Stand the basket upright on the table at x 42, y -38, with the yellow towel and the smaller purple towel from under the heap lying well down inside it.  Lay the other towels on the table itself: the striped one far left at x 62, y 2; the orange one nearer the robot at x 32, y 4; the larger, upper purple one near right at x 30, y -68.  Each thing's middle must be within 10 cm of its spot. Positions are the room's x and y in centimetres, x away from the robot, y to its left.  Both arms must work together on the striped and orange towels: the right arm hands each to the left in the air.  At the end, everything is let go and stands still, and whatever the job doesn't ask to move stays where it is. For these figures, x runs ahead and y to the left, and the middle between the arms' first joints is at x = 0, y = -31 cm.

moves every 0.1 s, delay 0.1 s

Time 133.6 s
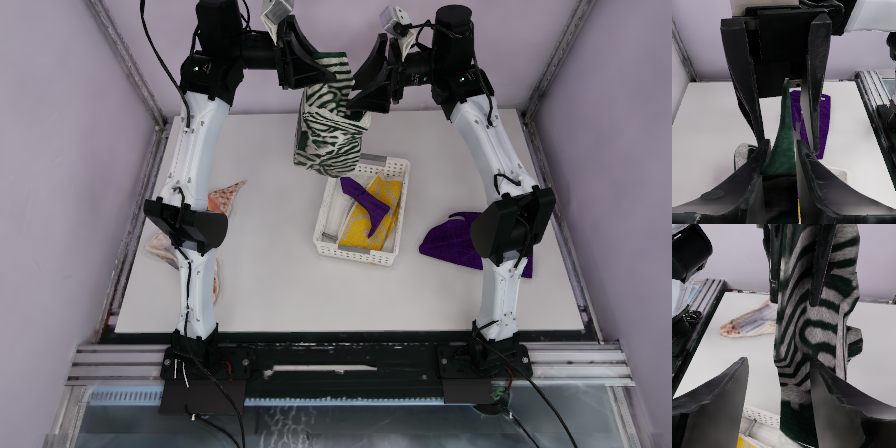C561 R503634392401501488488500599040 L497620393600501496496497400015

R543498507500518500500 L491496507500493499490
R537495505500516500500 L491496509500492499490
R537496502501518500500 L483490517503485498490
R537503501500520500500 L478488525503480497490
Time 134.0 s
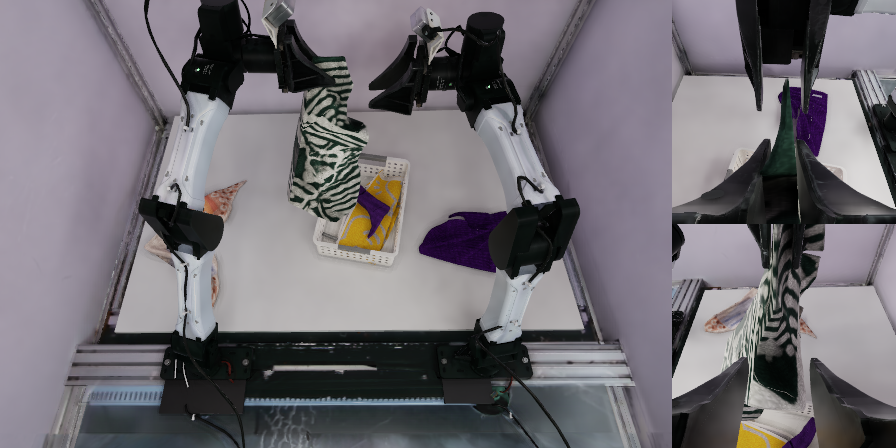C561 R514633394400501503503499600040 L496623395600501498498494400015

R530509501498517500500 L479490523502481498490
R530509499498519499500 L476487529503477497490
R531509499499522499500 L474488533502474497490
R534518495498526498500 L471492538500471497490
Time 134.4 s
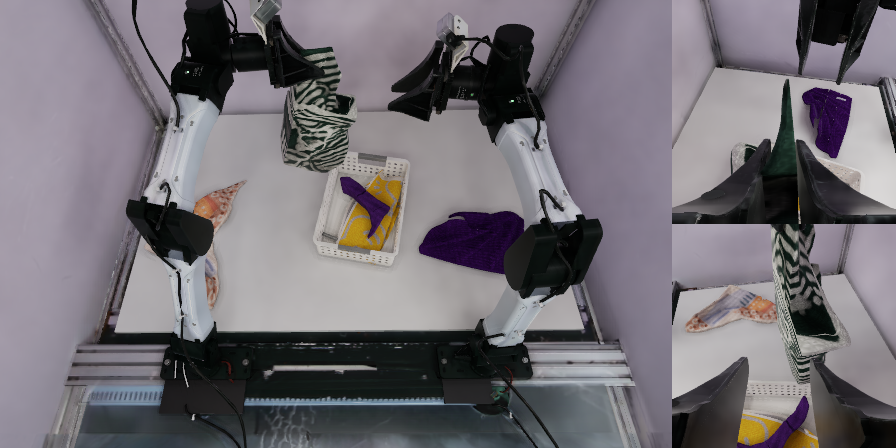C561 R524634392402502519519499598040 L491623401599501514514494401014

R536519492499528498500 L467491542500468497490
R537517492500529497500 L465489544501467497490
R537518494501529497500 L464490544500466496490
R537520496500528496500 L463490544500466496490
